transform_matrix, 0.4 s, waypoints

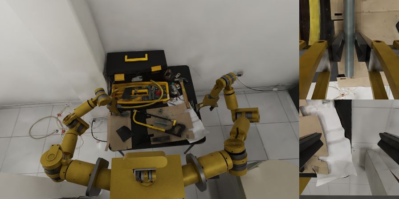R 420 -458 111, -4 2 -100, 3 -100 -2, 91. L 469 206 31, -1 -21 -98, -100 2 0, 19. Camera -102 -21 1358, 46 -1 -89, -6 -100 -1
right matrix: 0.999 0.025 -0.036 0.420 0.026 -1.000 0.016 -0.458 -0.035 -0.017 -0.999 0.111; gripper: 0.091
left matrix: -0.021 -1.000 -0.006 0.469 -0.978 0.022 -0.209 0.206 0.209 0.002 -0.978 0.031; gripper: 0.019

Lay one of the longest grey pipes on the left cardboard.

right matrix: 0.999 0.024 -0.036 0.420 0.024 -1.000 0.016 -0.459 -0.036 -0.017 -0.999 0.111
left matrix: -0.022 -1.000 -0.008 0.469 -0.978 0.023 -0.208 0.206 0.209 0.003 -0.978 0.025; gripper: 0.039
